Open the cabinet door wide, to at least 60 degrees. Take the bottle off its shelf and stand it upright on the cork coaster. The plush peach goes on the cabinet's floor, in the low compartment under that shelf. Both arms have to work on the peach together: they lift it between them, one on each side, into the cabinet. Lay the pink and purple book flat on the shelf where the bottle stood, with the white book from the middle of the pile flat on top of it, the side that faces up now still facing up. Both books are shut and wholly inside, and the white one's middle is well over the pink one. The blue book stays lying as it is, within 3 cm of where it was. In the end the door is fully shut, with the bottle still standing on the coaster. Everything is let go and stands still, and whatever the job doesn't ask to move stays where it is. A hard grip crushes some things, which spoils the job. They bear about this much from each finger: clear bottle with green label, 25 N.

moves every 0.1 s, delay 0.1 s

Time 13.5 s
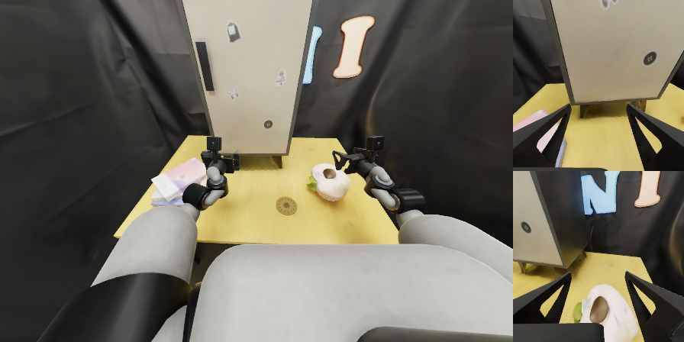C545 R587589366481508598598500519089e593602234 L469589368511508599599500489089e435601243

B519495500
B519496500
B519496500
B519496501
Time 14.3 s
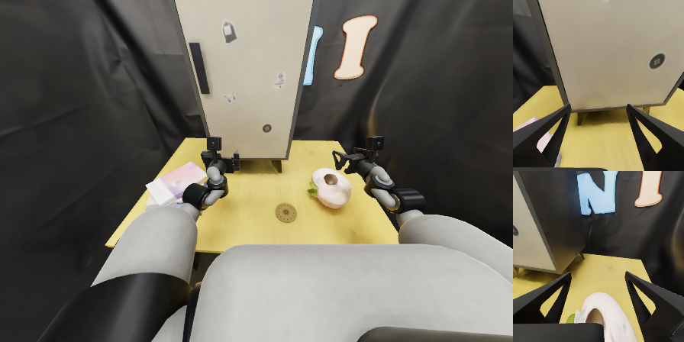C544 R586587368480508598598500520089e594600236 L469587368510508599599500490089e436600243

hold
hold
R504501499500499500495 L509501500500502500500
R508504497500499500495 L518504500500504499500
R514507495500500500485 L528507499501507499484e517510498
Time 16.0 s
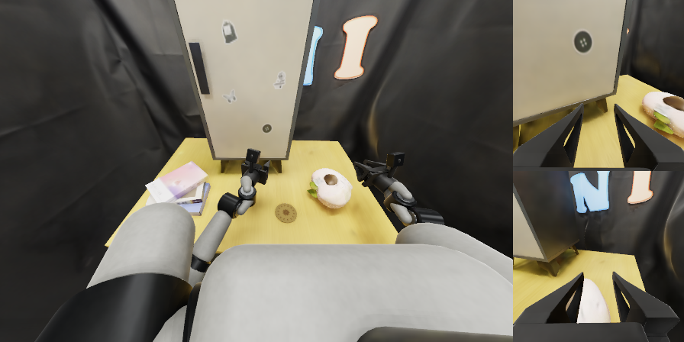C544 R604598362477505597597500523045e595598229 L508599366544505590590500456046e448606247

R520511493501500500492 L538511498501511499492
R511507495 L523503500501507500500
R511506495500499500488 L523501501501506500488
R514506495501499500488 L531505500501508500488
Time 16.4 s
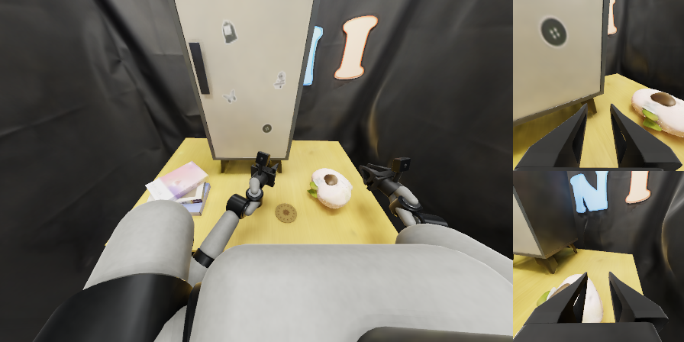C544 R609601360475504597597500525032e595598228 L518602366553504585585499447033e451606249

R519509493501500501494 L538508499501510499492
R511506496 L523503501502506499500
R511505496501499500489 L523501501502506499488
R514507495501499500488 L531505500501509499488
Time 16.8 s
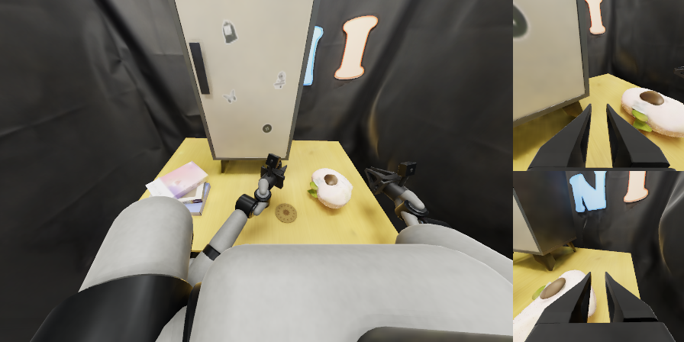C544 R615604358475503597597500525020e595598228 L530605366561503579579499439021e454607254

R518510494501499501493 L539508499501511499493
R511504496 L523502501502506500500
R508507499501500500496 L522504501502505500495
R507511501 L527512502501506499495
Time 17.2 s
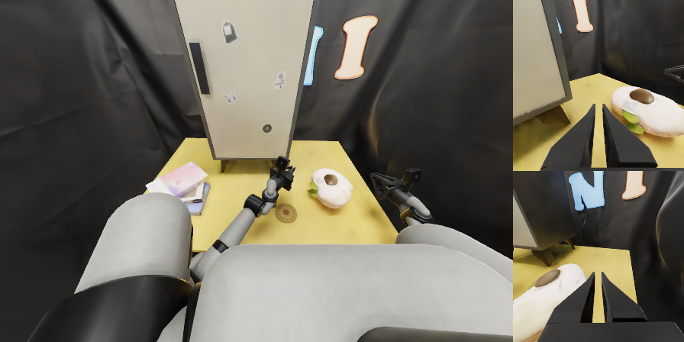C544 R620609356474502597597501526009e595598228 L541609365569502572572500431010e459607258

R508516501 L533516501500507499500
R502522504500499500496 L528518503501505499496
R499524508 L526520505502504499500
R496526510 L524524506500504500500
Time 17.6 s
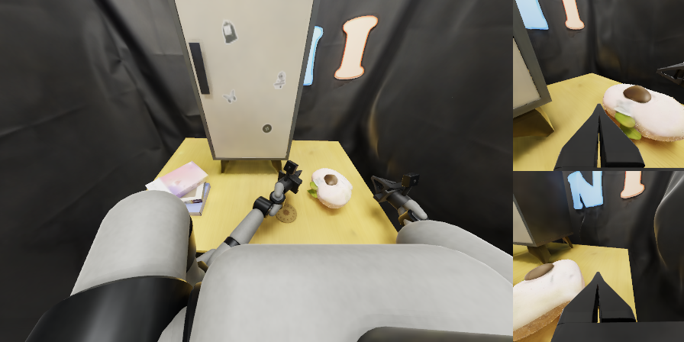C544 R623616357474501597597501526000e595599232 L551617366574500567567500426000e465607262

R495524510 L520522506
R493521511 L515517507
R492519511 L512516506
R494514509 L508514507
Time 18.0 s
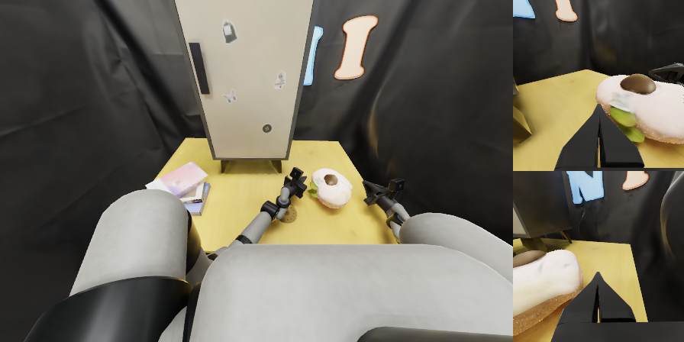C544 R621626360474501597597501526000e594601238 L559627367576501565565499424000e473606266

R495510507 L507509506
R496507505 L505504505
R496507504 L504503504
R495506504 L503504504
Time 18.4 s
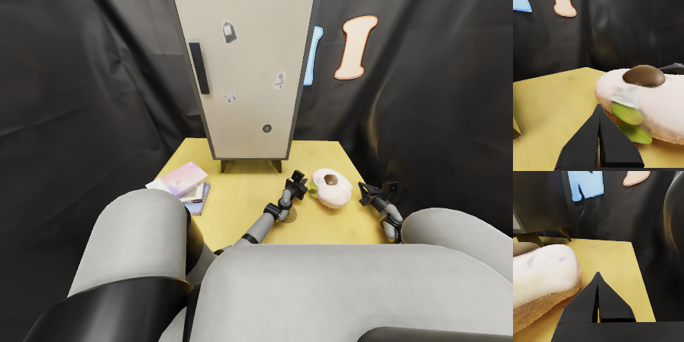C544 R620631362474501597597501526000e592601242 L561632369576501565565499424000e477606268

R494506505 L503504503
R495506504 L503504503
R496505504 L503503503
R495505504 L503504503
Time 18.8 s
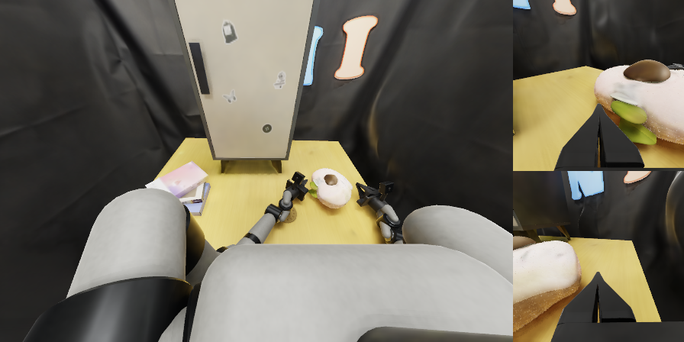C544 R619634364474501597597501526000e592602244 L562635369576501565565499424000e480605270

R495503503 L502501503
R496501501 L501499502
R497499501 L500496502
R498499501 L499497502
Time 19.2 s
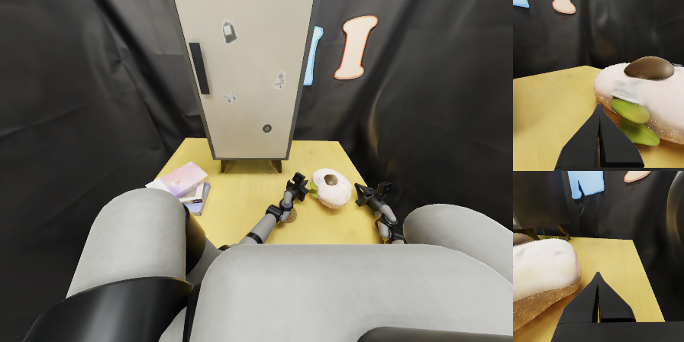C544 R619635364474501597597501526000e591602245 L563636370576501565565499424000e481605271

R498499501 L499498502
R498499501 L500499501
L500498501
hold
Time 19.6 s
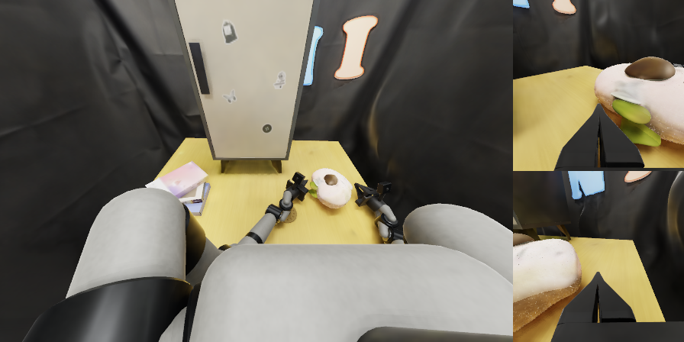C544 R618635365474501597597501526000e591602245 L563636370576501565565499424000e481605271

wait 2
R497500500 L503499500
R494500499501501500500 L505499499501501500500
R488500498501503501500 L512499499501503500500
R485499499501504501500 L515499499500504500500
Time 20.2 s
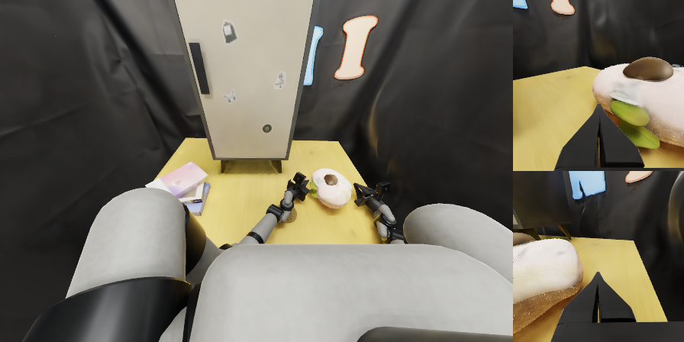C544 R617634365474500597597500526000e590602245 L565636370577500564564500423000e482604271

R488502498 L512497499
R491503498 L510496499
R492500499500502500500 L510499498501501500500
R490499500 L511500498
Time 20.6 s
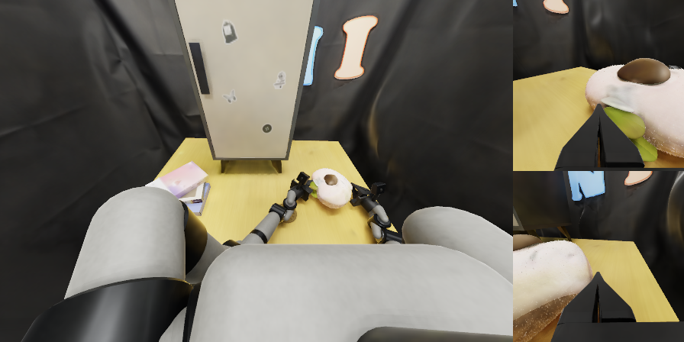C544 R612634365477499597597500523000e588604243 L570636369579500561561500421000e485603274

R493501499 L506498500
R493501500 L506498499
R490500501 L506499498
R488500502 L508499498
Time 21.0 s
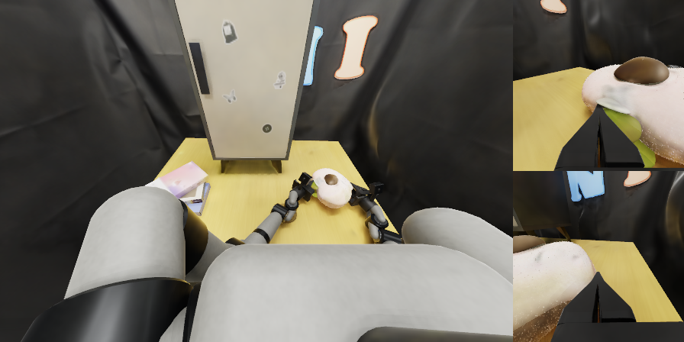C544 R612634365479498598598500521000e587604242 L571636369579500561561501421000e486602274

R489501501 L507498498
R488501501 L508497497
R486501502 L509497496
R487502502 L509497495
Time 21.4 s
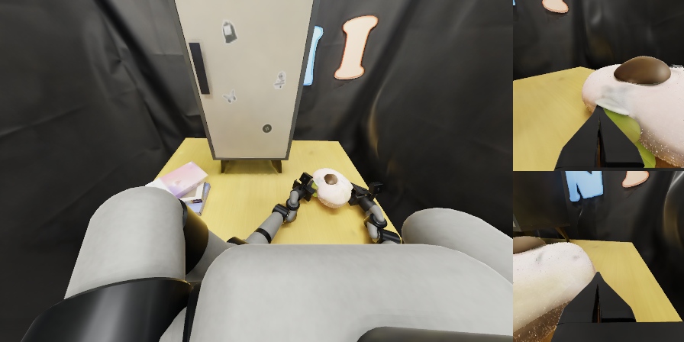C544 R611634365480498598598499520000e587605242 L572636370578500562562500422000e487602275

R487502501 L508497495
R487502501 L508497495
R487502501 L508496495
R486501501499497501500 L508496495
R487501501 L508496495
R487501501 L508496495
R487502501 L509496495
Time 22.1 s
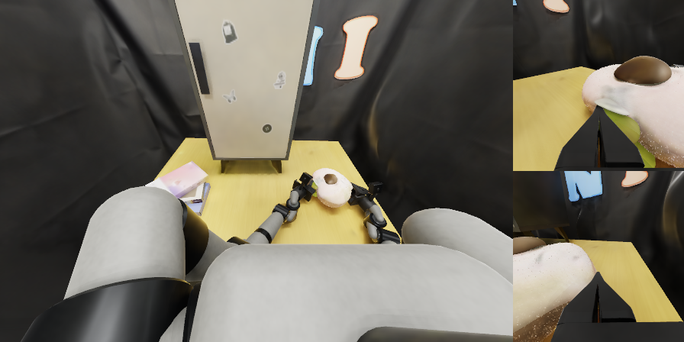C544 R611634365481499598598500519000e587605242 L572636370578500563563500422000e488602275

R487502501499497501500 L509496495
R487502501499497501500 L509496495
R487502501 L508496495
R487501501 L509496495
R487501501 L509496495
R487501501500497501500 L508495495
R488500501 L508495495
R487496500500497501500 L506491494
R486492500499497501500 L505487493
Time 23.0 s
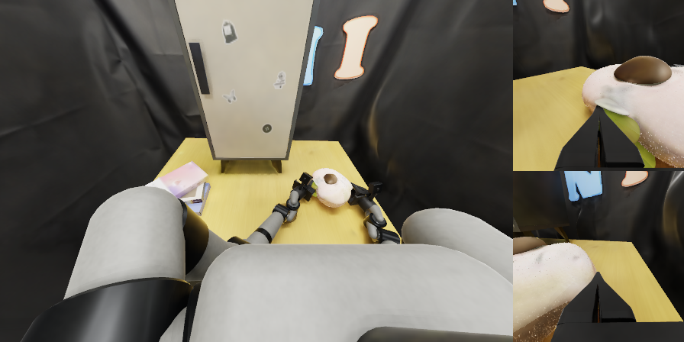C544 R611634365481499598598500519000e587605241 L571636370578500563563501422000e487602275

R485483500500496501500 L503479491
R484477500500496500500 L502475489499501499500
R485480499500496500500 L503479488
R486486499500496501500 L504487489
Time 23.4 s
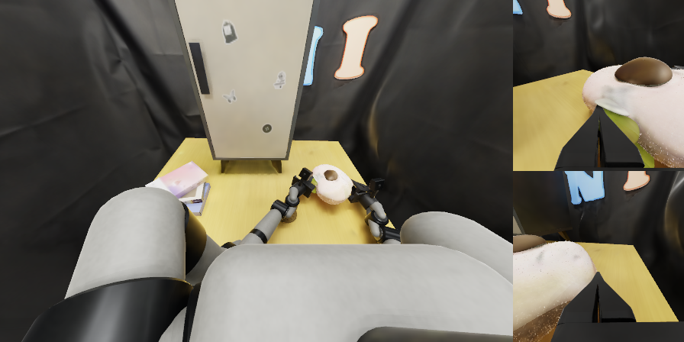C544 R609627365479498598598500521000e588604238 L569628370577500564564502423000e483604272

R489495499499497501500 L507495489
R490497500 L509497491
R491497501 L510497491
R491497501 L510497491
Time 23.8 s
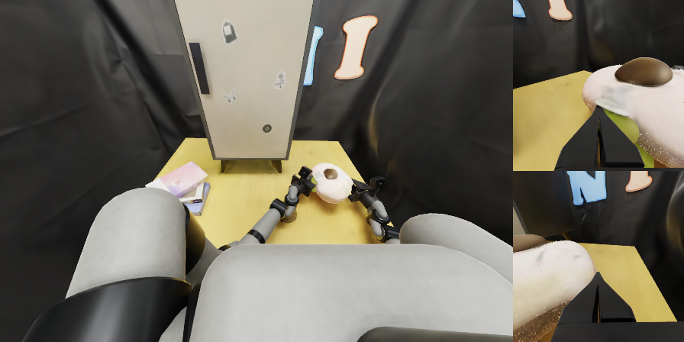C544 R607625364478499598598500522000e588604237 L568627370577501564564502423000e480605270

R491497501 L510497491
R491497501 L510497491
R491497501 L510497491
R491497501 L510497491
R492497501 L510497491
R491497501 L510497491
R491497501 L510497491
R491497501 L510497491
R491497501 L510497491
R491497501 L510497491 B499504500
R491497501 L510497491 B497509500
R491497501 L510497491 B495513500
R491497501 L510497491 B493517500
R491497501 L510498491 B492518500
R491497501 L510497491 B492518500
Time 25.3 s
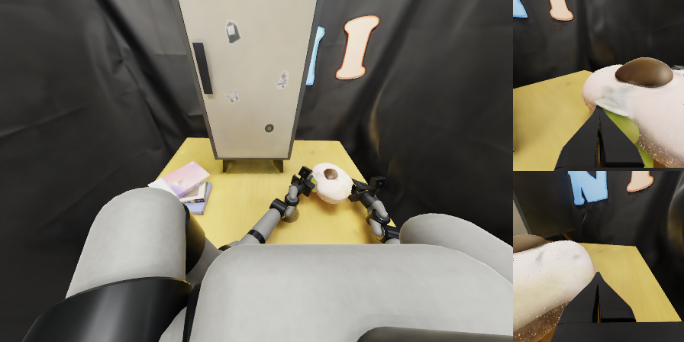C544 R609624364479499598598500521000e588602236 L570625370578501563563502422000e481603271

R491497501 L510498491 B492518500
R491497501 L510498491 B491517501
R491497501 L510497491 B491517500
R491497501 L510497491 B491517500
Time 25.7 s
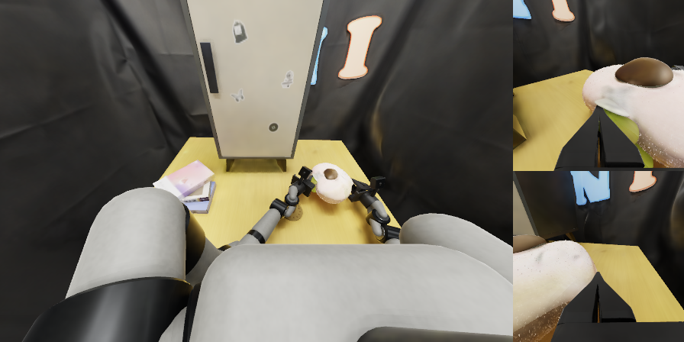C545 R606625364479499598598500521000e586604236 L566627369577501564563502423000e479604270

R491497501 L510497492 B491518500
R491497501 L510497491 B492518501
R491497501 L510497491 B492518500
R491497501 L510497492 B492518500
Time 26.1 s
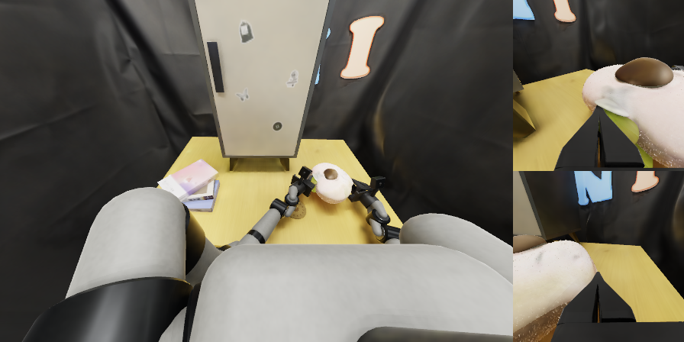C545 R610623363479499598598500521000e590602235 L571625369577501563563502423000e483602270

R491497501 L510497491 B491517500
R491497501 L510497491 B491517500
R491497501 L510497491 B491517500
R491497501 L510497491 B491518500
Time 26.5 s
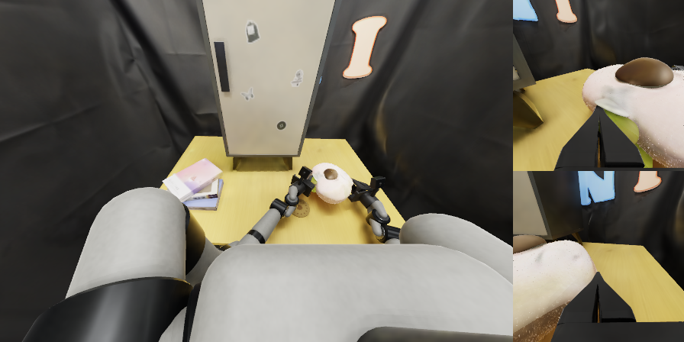C545 R609625359479499598598500521000e589603232 L569626365577501564564502423000e482604266

R491497501 L510497491 B491518500
R491497501 L510497492 B491518501
R491497501 L510497492 B492518500
R491497501 L510497491 B492517500
